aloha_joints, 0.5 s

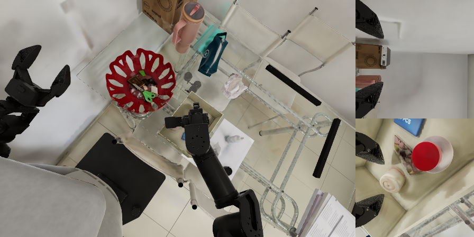R joints -57 -38 84 -96 47 23 65, 537 -150 48, 44 -5 -89, 66 69 29, 67. L joints 66 21 13 -141 18 -35 12, 304 313 375, 96 3 29, 2 -100 3, 92. Camera 241 -66 855, 26 -2 -97, 58 -80 17
[1.146, 0.370, 0.221, -2.468, 0.318, -0.606, 0.211, 1.00, -0.993, -0.659, 1.458, -1.671, 0.822, 0.402, 1.134, 0.72]

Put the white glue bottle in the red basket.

[1.146, 0.370, 0.221, -2.468, 0.318, -0.606, 0.211, 1.00, -1.093, -0.807, 1.424, -1.932, 0.854, 0.447, 1.396, 0.72]
